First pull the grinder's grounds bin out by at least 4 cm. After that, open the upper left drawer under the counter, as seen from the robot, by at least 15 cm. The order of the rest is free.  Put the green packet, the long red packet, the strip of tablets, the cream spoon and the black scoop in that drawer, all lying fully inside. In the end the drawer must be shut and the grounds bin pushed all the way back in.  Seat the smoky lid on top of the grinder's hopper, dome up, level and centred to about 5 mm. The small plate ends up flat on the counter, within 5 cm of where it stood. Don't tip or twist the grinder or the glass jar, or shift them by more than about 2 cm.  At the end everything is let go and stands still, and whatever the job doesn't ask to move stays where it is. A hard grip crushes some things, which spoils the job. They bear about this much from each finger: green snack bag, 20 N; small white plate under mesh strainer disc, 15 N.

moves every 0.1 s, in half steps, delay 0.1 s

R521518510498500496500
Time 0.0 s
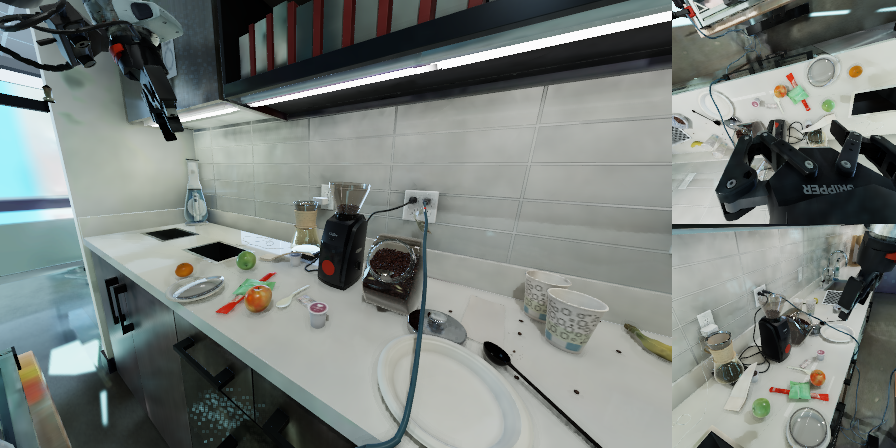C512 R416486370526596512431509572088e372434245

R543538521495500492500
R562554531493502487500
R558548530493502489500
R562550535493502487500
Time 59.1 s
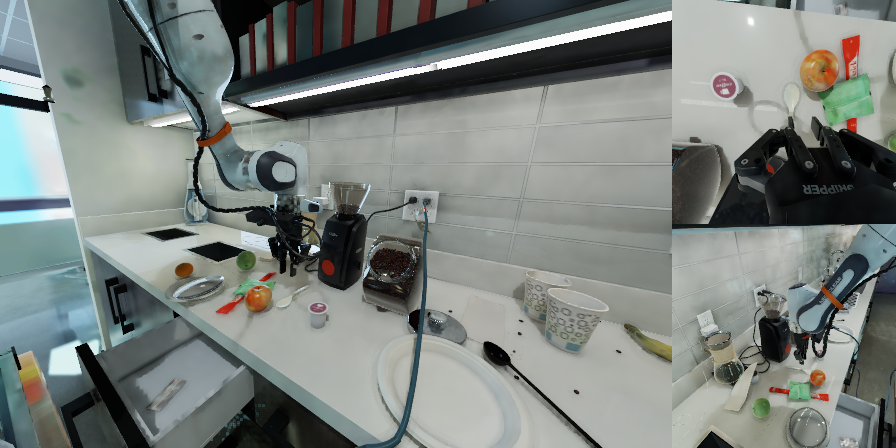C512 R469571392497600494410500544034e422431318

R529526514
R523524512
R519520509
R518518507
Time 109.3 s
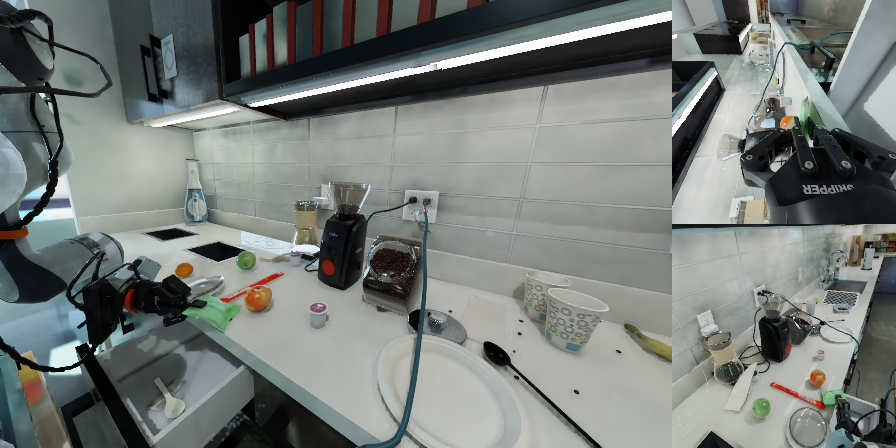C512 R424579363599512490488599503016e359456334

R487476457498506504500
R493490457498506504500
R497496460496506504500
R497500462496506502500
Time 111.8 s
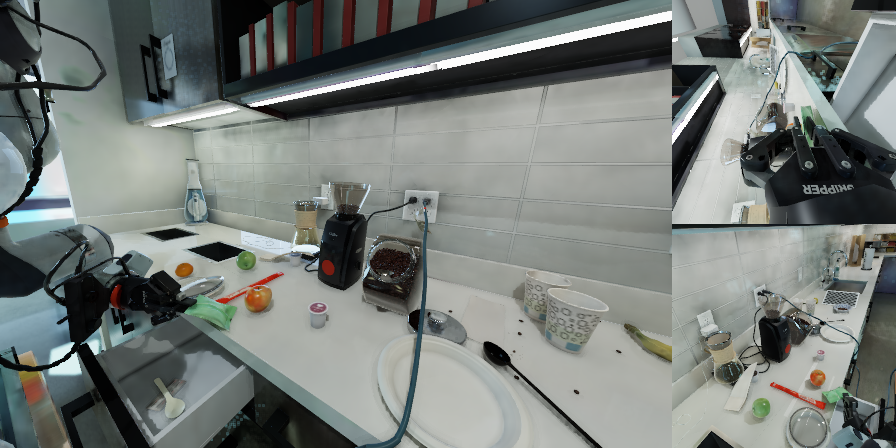C512 R423576357598514487486599501021e359452331

R502540504
R504546504
R504548504
R504546502502500496508
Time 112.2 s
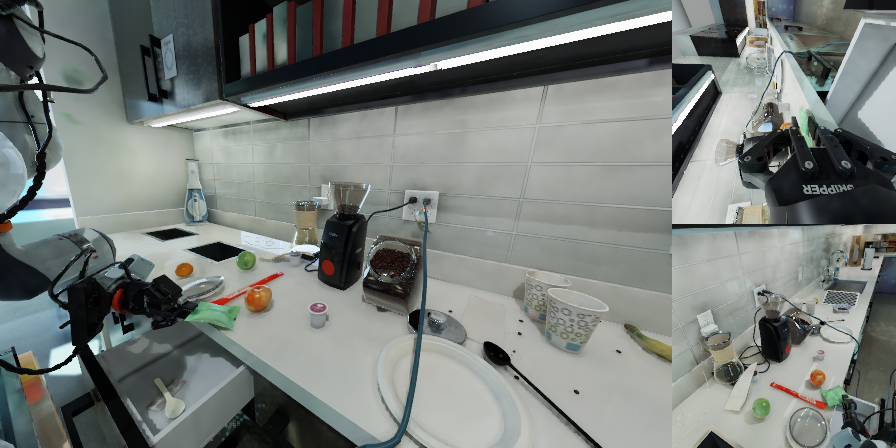C512 R423581358598516487484599501023e359455333

R502540500502500496508
R502536500504500496506
R500532500
R508534499504500496513
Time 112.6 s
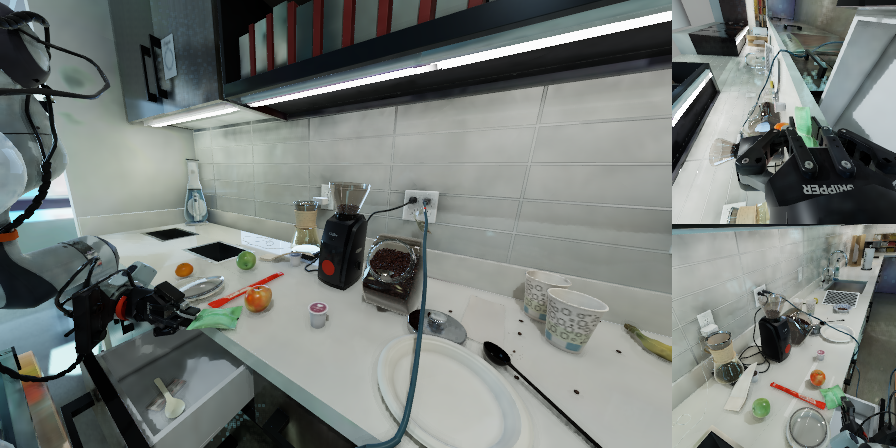C512 R423585358598515488484599500031e357458335

R516534495504500496513
R525528494504500496511
R529522494
R530516496
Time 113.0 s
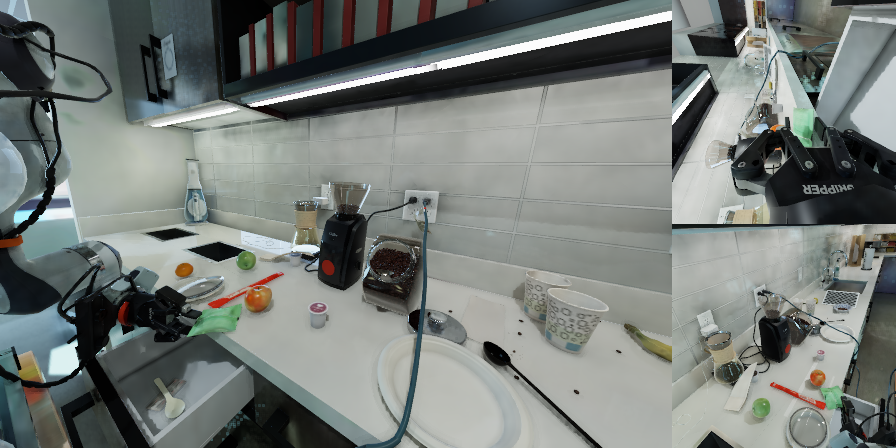C512 R426588357598515486484599500044e357461336

R524512500504498496500
R524508500504496496500
R524506500504494496500
R526506500504494496500
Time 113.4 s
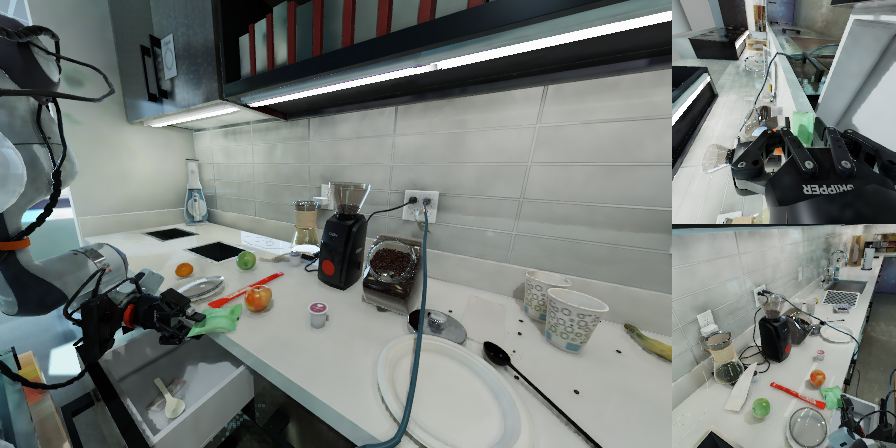C512 R428588356598515485485599501044e357462337

R526506498504494496500
R522506500504494496500
R518506501504494498500
R512506503504494498500
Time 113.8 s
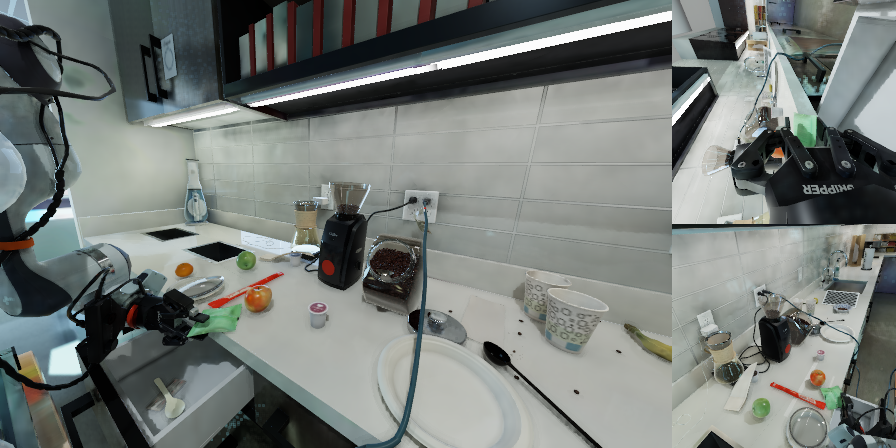C512 R430588356598515485485599501044e358462338

R510506503504494498500
R510504503502494496500
R510504503502494496500
R508504501502494496500
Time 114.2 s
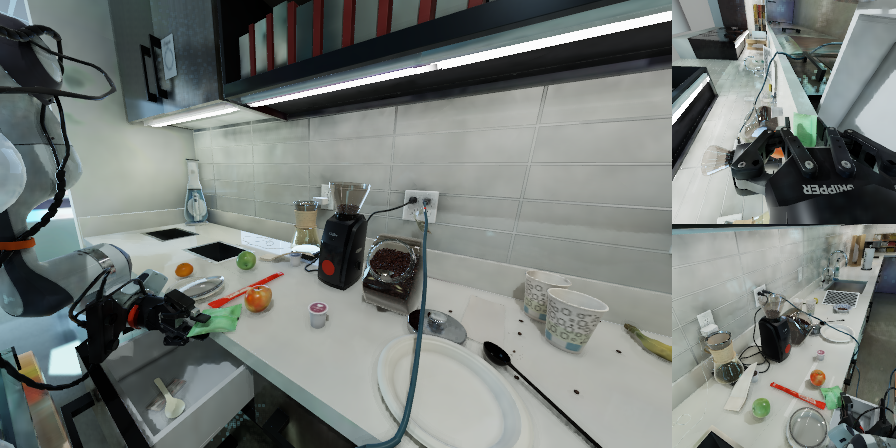C512 R431589356598515486485599501044e358462338

R506504500
R502504500
hold
hold
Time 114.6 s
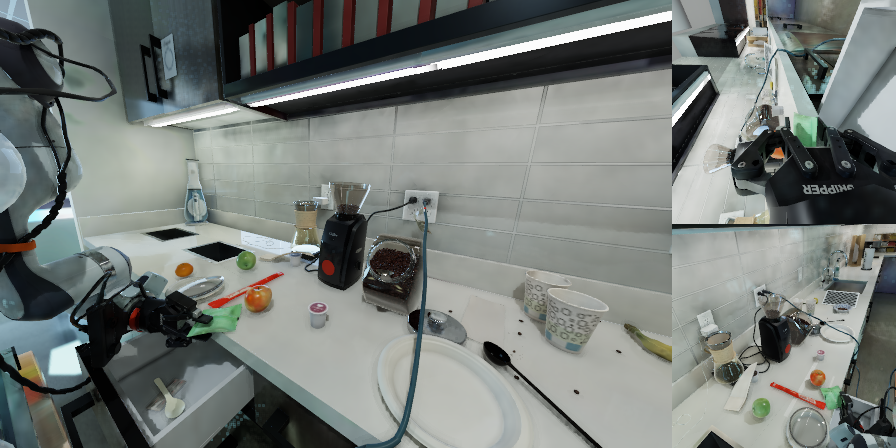C512 R432589356598514488486599502044e357463338

R496500502
R496500502
R496500502
R496500502
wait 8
R498490498500500500480
R496482498500500500480
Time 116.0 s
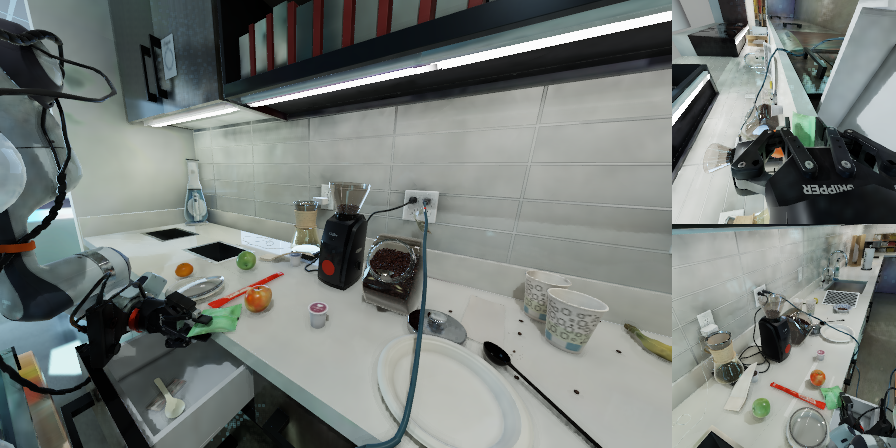C512 R431589356598514488486599502041e357463338

R494476498500502500483
R494468498500502500492
R496462500498502494489
R496458500499502488489
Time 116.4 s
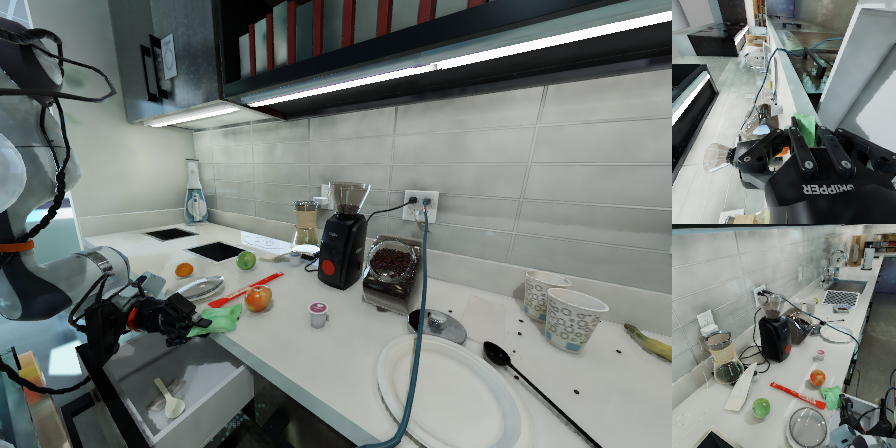C512 R431589356598514488486599502022e357462338

R498464500497502488492
R496480502498500494500
R496474500
R498466498
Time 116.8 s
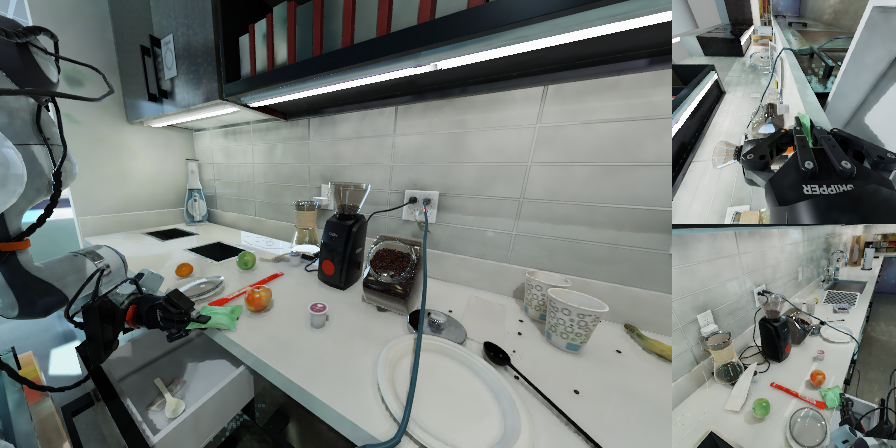C512 R431585357599510489490599502013e357462337

R498454498
R498448496
R500442494
R503440492
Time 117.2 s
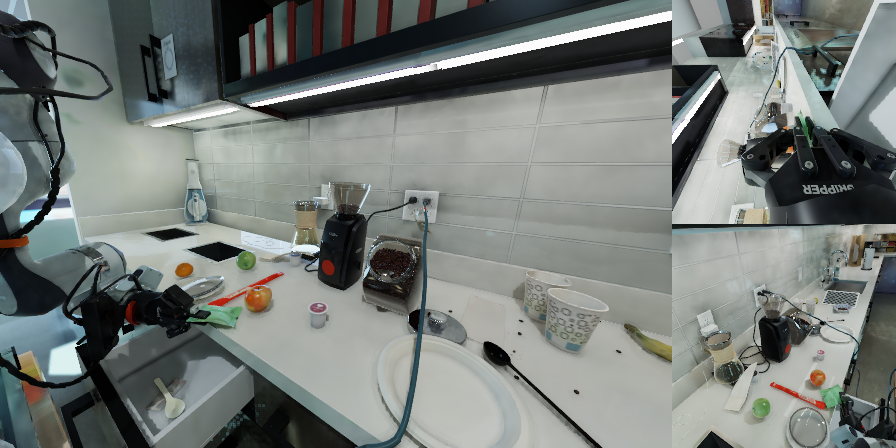C512 R430582357599509489492600503013e358459336

R503450490
R505462490
R505472490
R505478492
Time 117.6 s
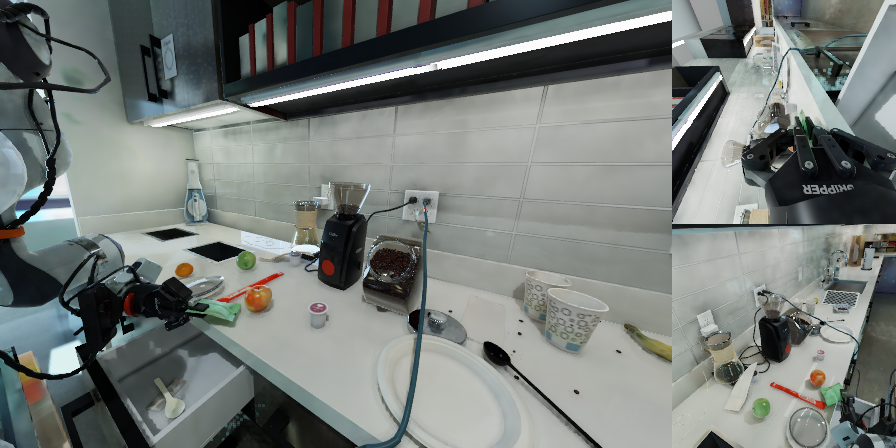C512 R430578357599509488491600503013e359456334

R505480492
R504480494
R504482494
R502486496
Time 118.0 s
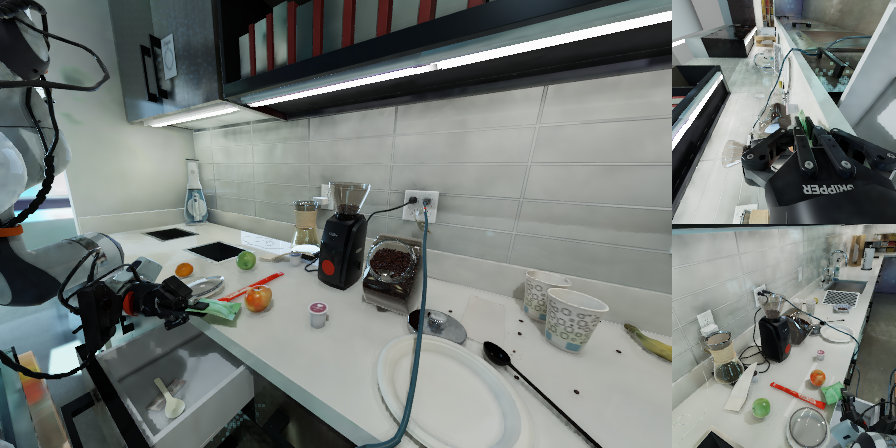C512 R430576357599509488491600502013e359455333

R500492498
hold
hold
hold
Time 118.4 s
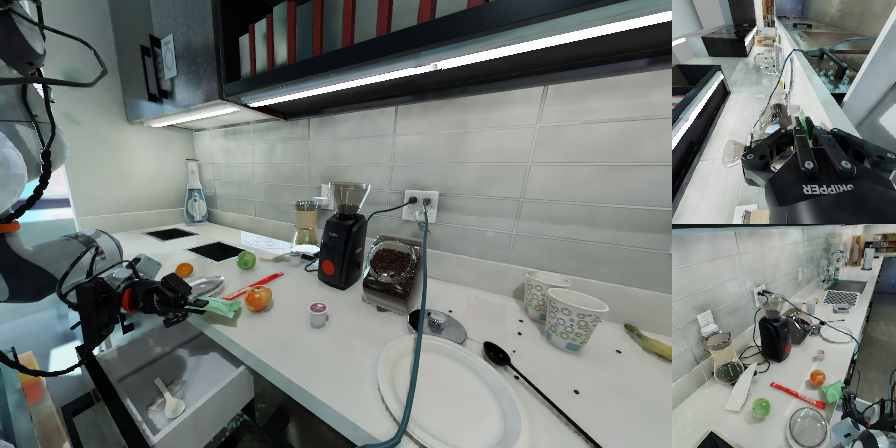C512 R430575356599509488491600501013e359453332

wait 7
R479502480502510504500
R457502459501518510500
R455502459501518510500
R440498449503522512500
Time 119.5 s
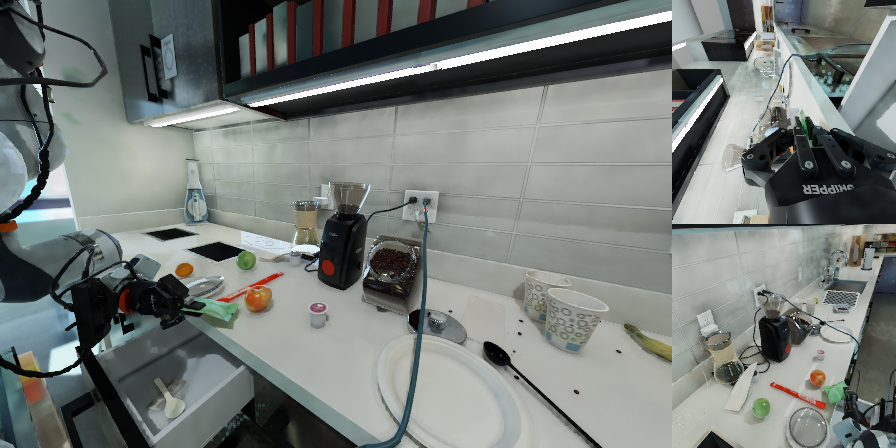C512 R428576353598511483489599502013e360452332

R430494443503524514500
R441494452503522512500
R441506452505524518500
R440520447506526525500
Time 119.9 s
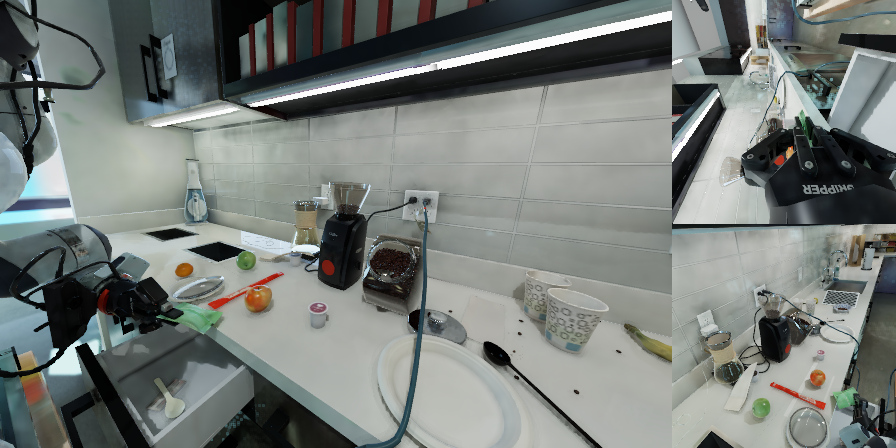C512 R420576346595517474484599505013e360450330

R451546456508528531500
R462572467511526535500
R479588480513524537500
R489596485513522535500
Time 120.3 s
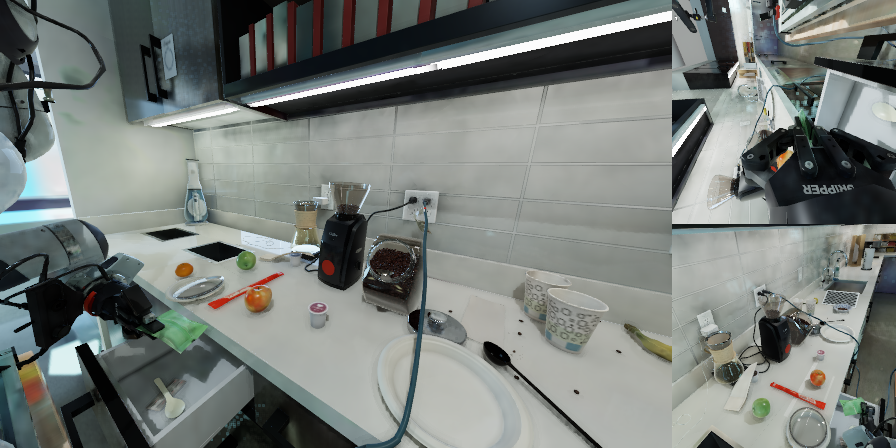C512 R414584342589530466472595512013e363449330

R497598492513520535500
R498598496513518535500
R504594504515514535500
R509588513517510535500
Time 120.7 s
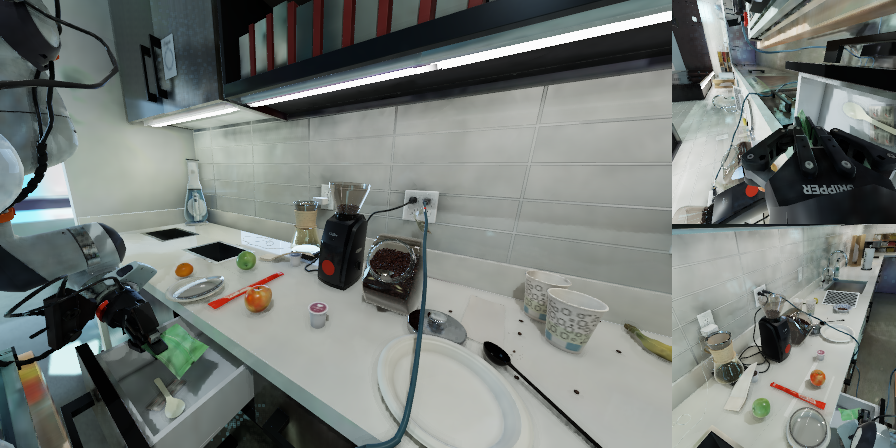C512 R414596343579547462457588520013e367450334

R516580521517506535500
R520576526517504537500
R522574528517502537500
R522572528519502538500
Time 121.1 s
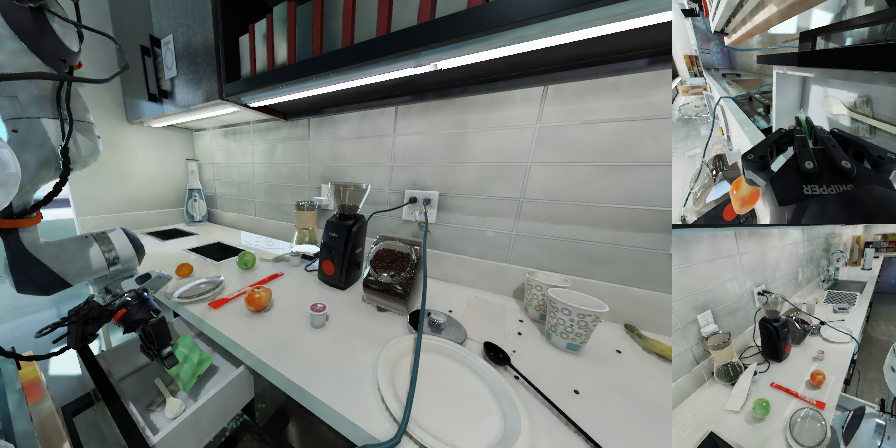C512 R417607347569563465444577529013e371451338

R512560521514500529500
R503548510510500523500
R494540506507500517500
R488536505507498515500
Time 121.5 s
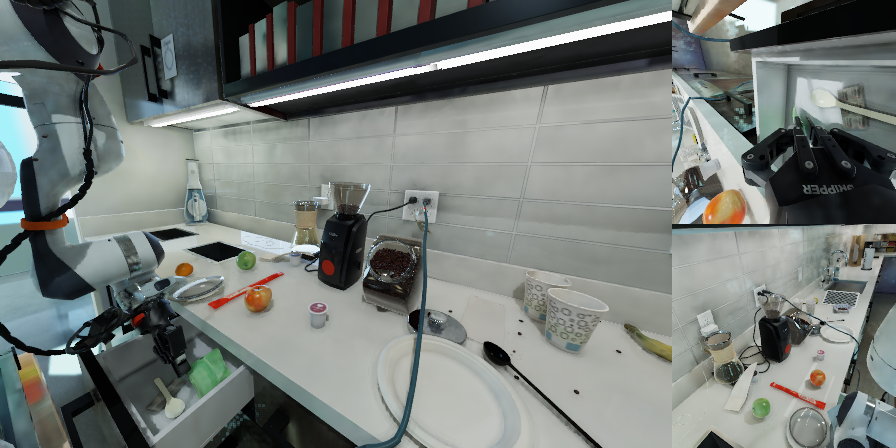C512 R419614349560573469435568534013e375452341

R485532507505500512521
R483528509505500510521
R475516514507500513518
R464506519509498517510
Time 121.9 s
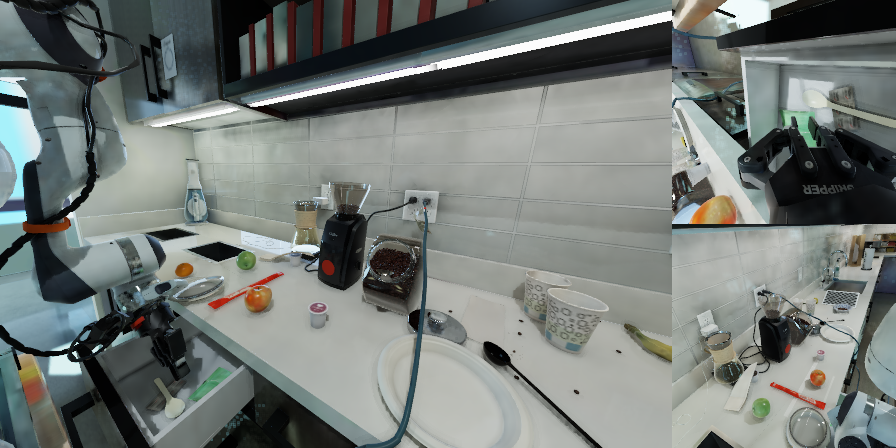C512 R417616350558576471432565535033e375453341

R460476519510496521500
R458446519510496525500
R467406510512496525500
R478374502512496527500
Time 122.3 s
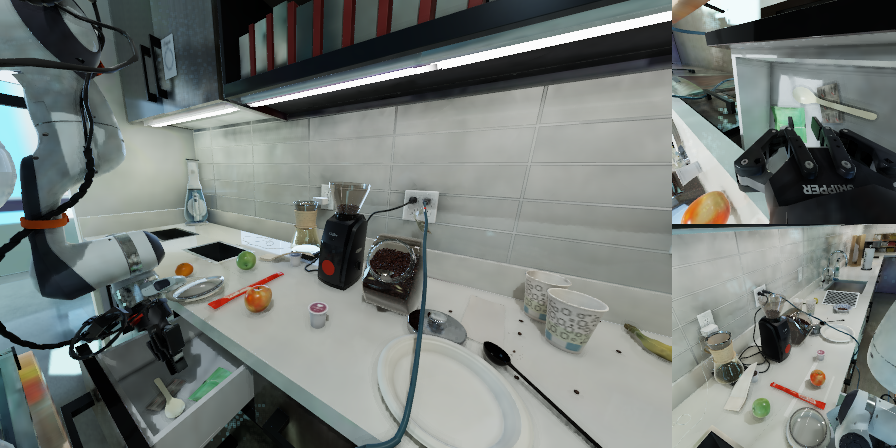C512 R412613354552581475427558536034e378447337

R488354493512496527500
R493344487510494525500
R497338482510494523500
R497338482510494523500
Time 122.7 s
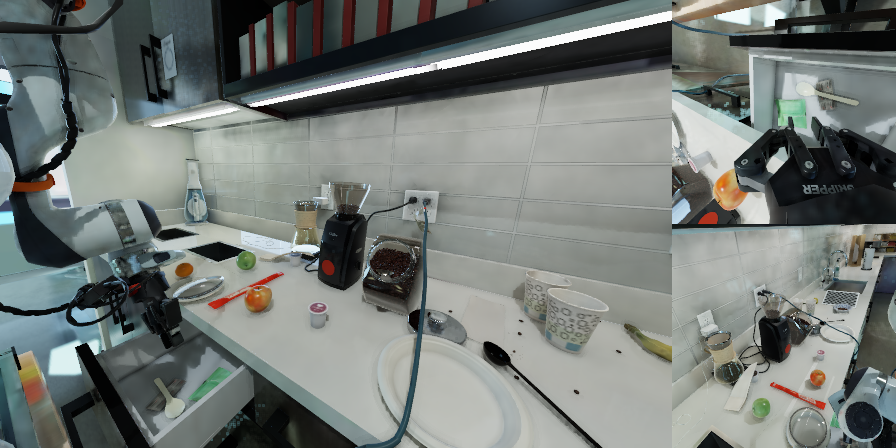C512 R411595355544587480420549536034e389432321

R495380482509496519500
R495424482507500515500
R493462481503502510500
R495486484
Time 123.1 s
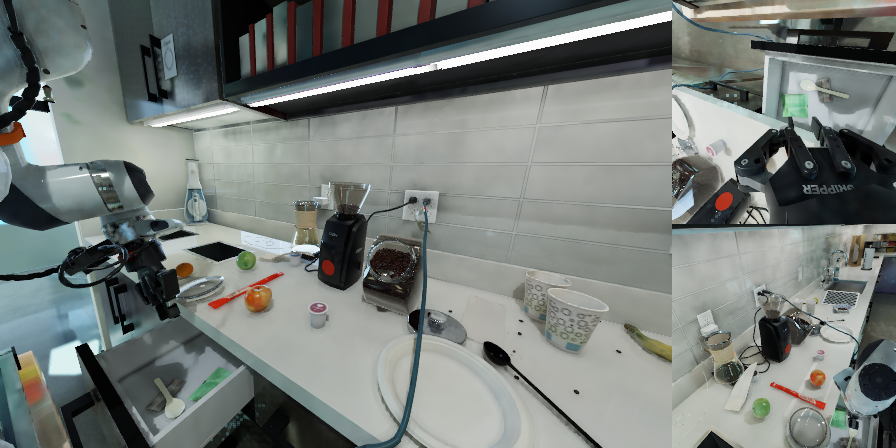C512 R411580354539591485416542535034e399423303

R497496490
R498498494
hold
hold
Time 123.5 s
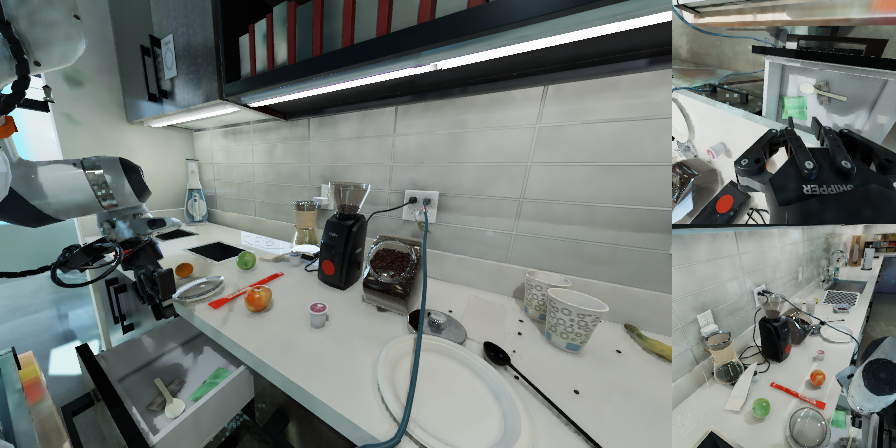C512 R410580353538591484416541536034e400422301

hold
hold
hold
hold
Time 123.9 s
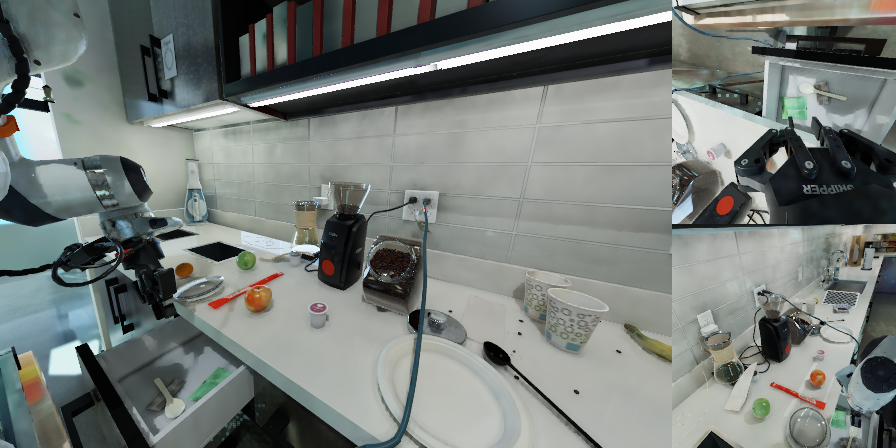C512 R411580353537592484416540536035e401422300

hold
hold
hold
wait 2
R514494525502504506514
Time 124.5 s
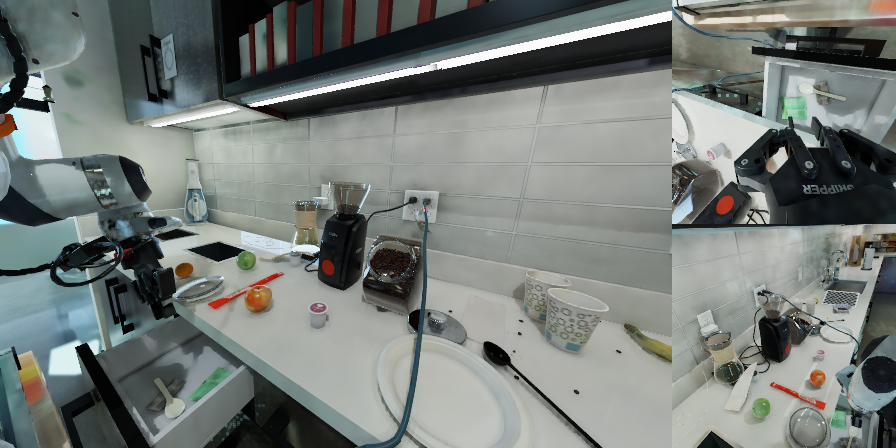C512 R410580353537591484416540536035e401422300

R528488552505506514514
R540482577509508521511
R549482596510508523500
R553486602510508523500
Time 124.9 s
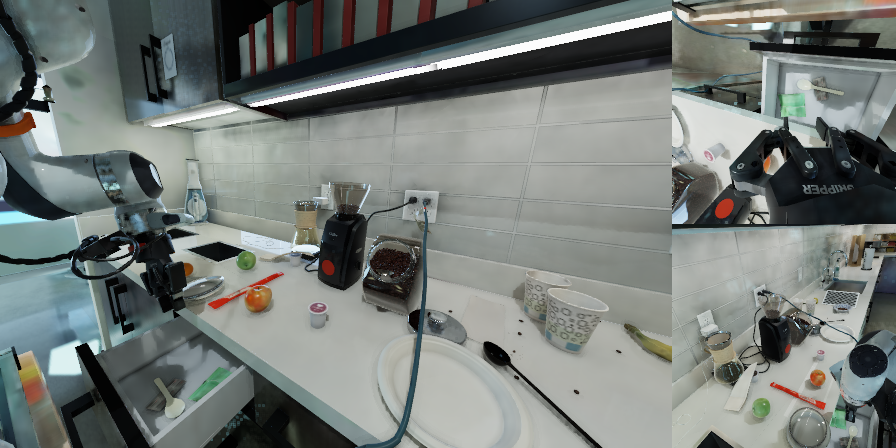C512 R414577359529594484415533540049e402422300

R551492602510506521500
R552500604511506519500
R554506606509506517500
R558512607509506515500
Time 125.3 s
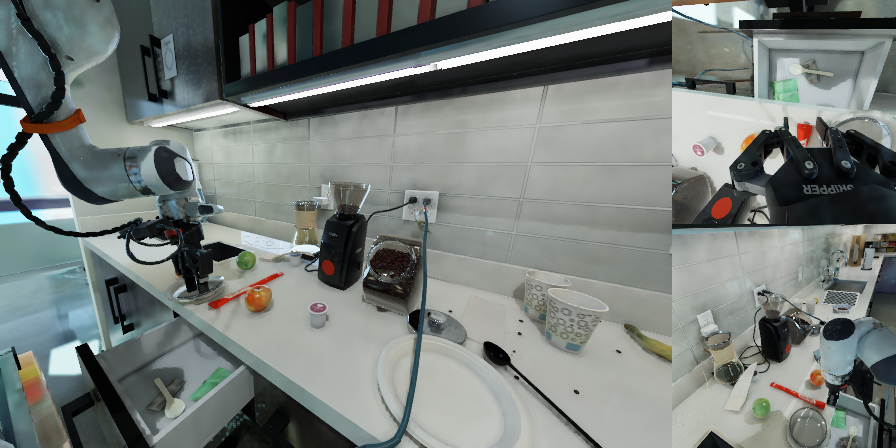C512 R420573372515598487413519546049e404422302

R562514609507504515500
R564516611507504513500
R560516607507504511500
R548518584504502506500
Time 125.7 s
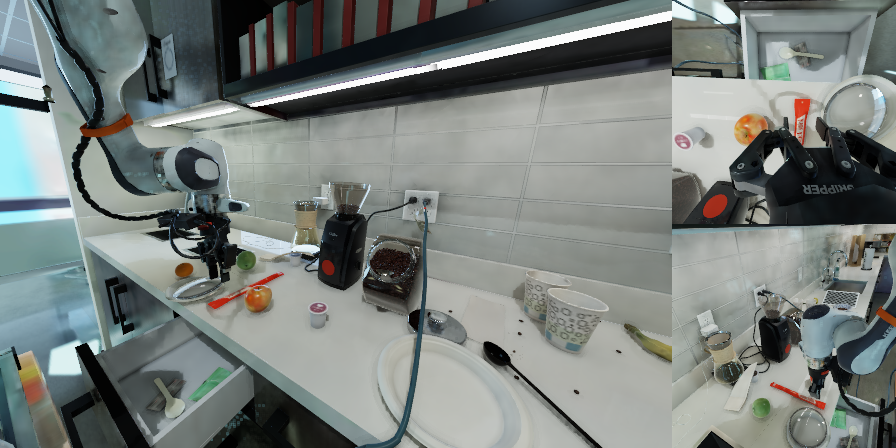C512 R427572385504600491414508550049e404424309

R541520571502502504500
R534520561500502504500
R530518556500502504500
R528516552500502504500
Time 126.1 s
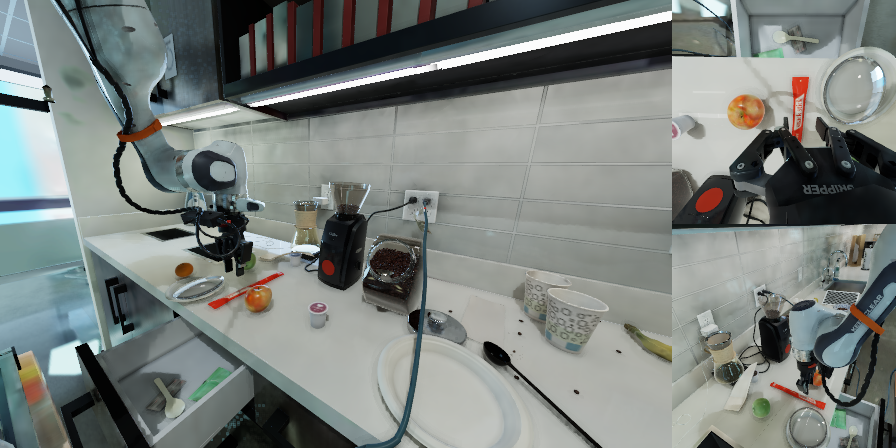C512 R431572393500600494414503551049e404427314

R527516546
R525516540498502502500
R524516534
R522518532498500502500
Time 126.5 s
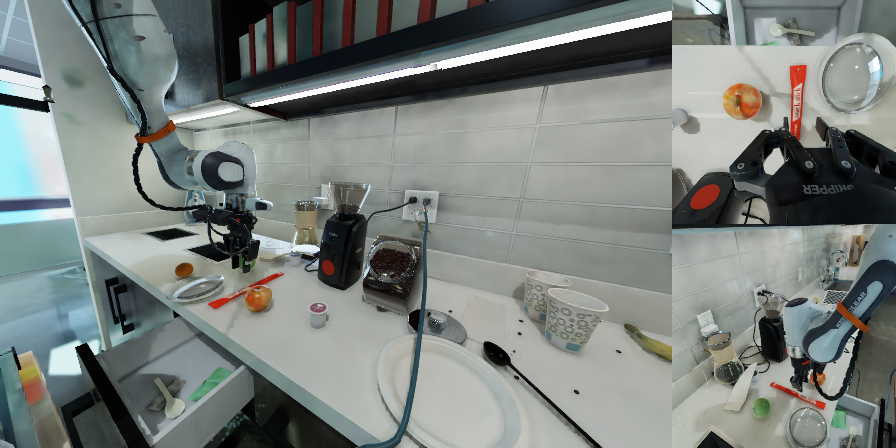C512 R433572397497600494415500552049e405428317

R522518532
R520518532498500500500
R518518525
R514518521
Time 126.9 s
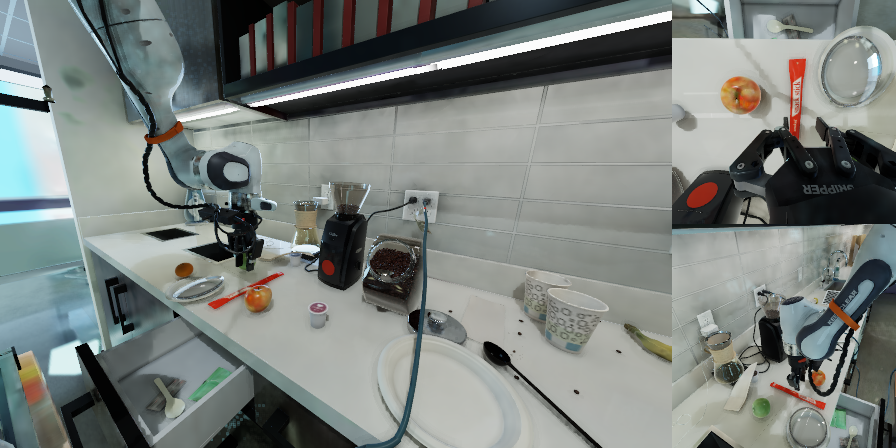C512 R435571399495600495415499552049e406429319

R513518517
R511518515
R511518513
R511518513
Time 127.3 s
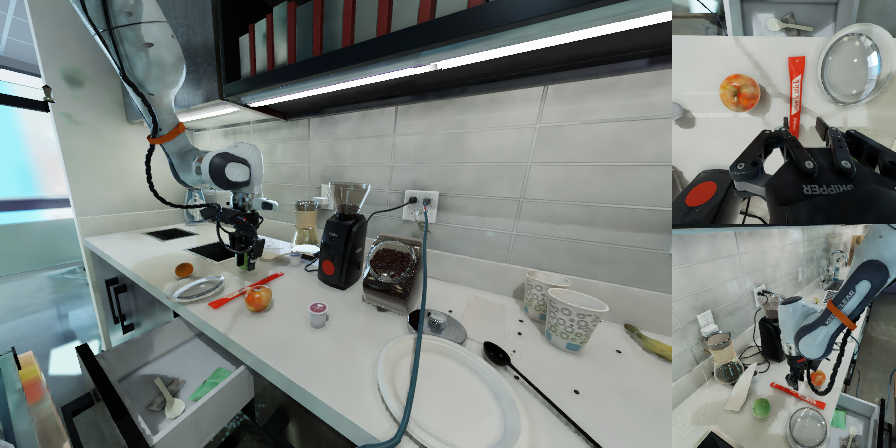C512 R435572400495600495415499552049e406430320

R511516511
R509512509
R506508506
hold
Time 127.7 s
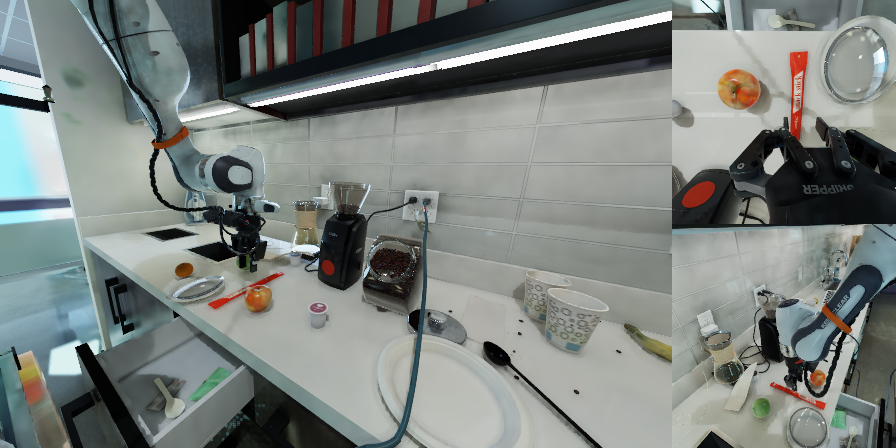C512 R436574402497600493415500552049e405431323

hold
R498494498
R498494496
R498494496
R498494496
R498494496
R498494496
R498496496
R498496496
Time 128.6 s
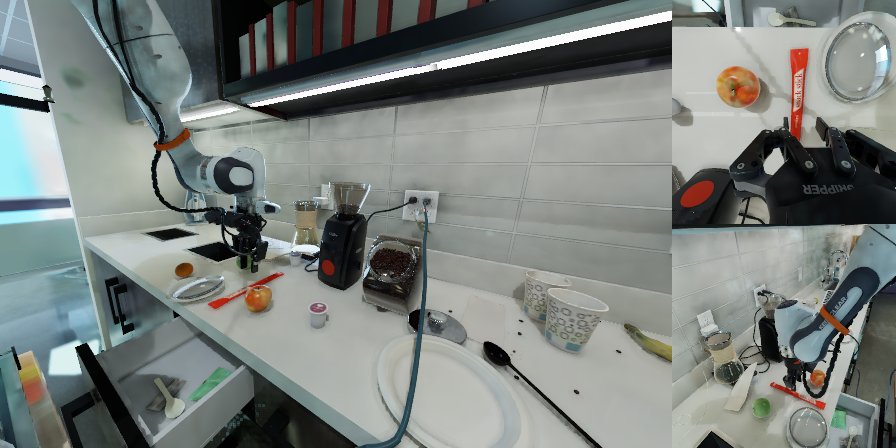C512 R436574402497600494415501552049e405431323

R498498496
R498498494
R498500494
R498500494
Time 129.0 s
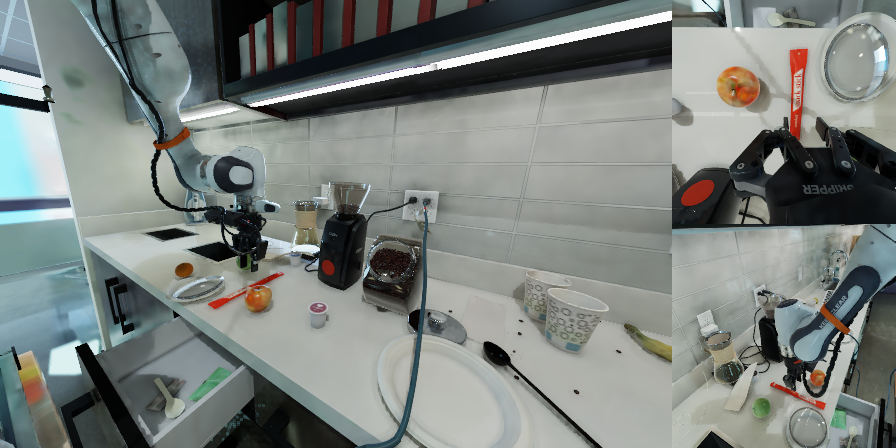C512 R436574402496600494415500552049e405431323

hold
hold
hold
R502526502
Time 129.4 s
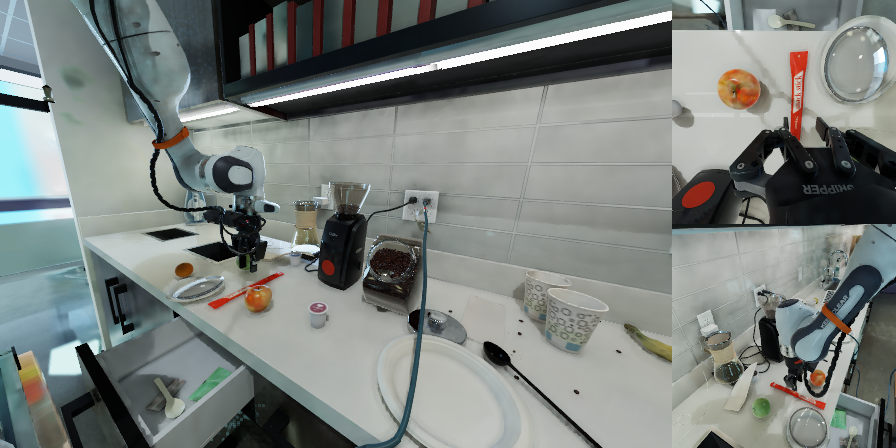C512 R436574401496600493415500552049e405431323

R502546502502502500500
R504562502
R506560506
R507560511
R505554514
